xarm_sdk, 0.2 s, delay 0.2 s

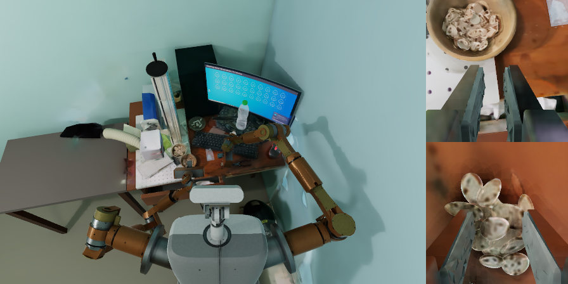R 533 -54 29, 0 14 -99, 100 1 1, 23. L 432 144 138, 59 2 -81, 4 -100 1, 9. Camera -165 -5 1384, 53 2 -85, -1 -100 -2
right.set_servo_cartesian([532.6, -53.9, 28.6, 179.7, -7.8, 90.5])
right.set_gripper_position(237)
left.set_servo_cartesian([432.4, 143.8, 137.7, 179.3, -36.2, 2.7])
left.set_gripper_position(91)

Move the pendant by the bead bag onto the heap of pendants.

right.set_servo_cartesian([533.1, -56.7, 52.2, 179.5, -7.7, 90.7])
right.set_gripper_position(433)
left.set_servo_cartesian([432.5, 143.5, 137.9, 179.2, -36.2, 2.8])
left.set_gripper_position(89)
